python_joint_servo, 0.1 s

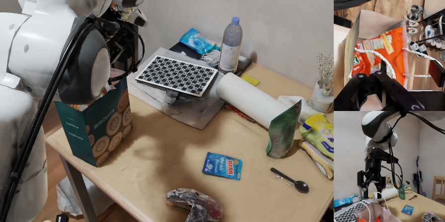R joints 13 19 14 -94 25 94 8, 463 355 356, -47 31 -83, -13 90 41, 65. Camera -8 -330 971, 54 44 -72, 64 -77 0
arm.servo_j([0.222, 0.330, 0.247, -1.635, 0.436, 1.632, 0.140])
arm.gripper.move(0.065)

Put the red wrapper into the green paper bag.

arm.servo_j([0.217, 0.432, 0.244, -1.450, 0.449, 1.512, 0.228])
arm.gripper.move(0.088)
